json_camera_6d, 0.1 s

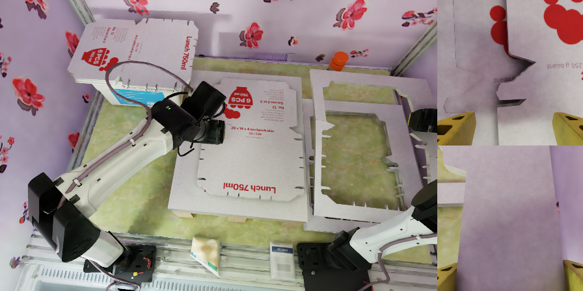R 609 -75 731, 9 -20 98, 99 7 -8, 70. L -34 -42 714, 17 -1 99, 98 9 -17, 58. Camera 803, -2 -41 -91
{"right": {"position": [0.609, -0.075, 0.731], "rotation": [0.052, -0.977, -0.209, 0.995, 0.069, -0.076], "gripper": 0.070}, "left": {"position": [-0.034, -0.042, 0.714], "rotation": [0.087, -0.996, -0.029, 0.982, 0.091, -0.168], "gripper": 0.058}}

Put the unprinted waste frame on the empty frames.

{"right": {"position": [0.609, -0.046, 0.780], "rotation": [0.042, -0.981, -0.189, 0.997, 0.055, -0.061], "gripper": 0.029}, "left": {"position": [-0.028, -0.046, 0.713], "rotation": [0.077, -0.996, -0.053, 0.979, 0.086, -0.184], "gripper": 0.058}}
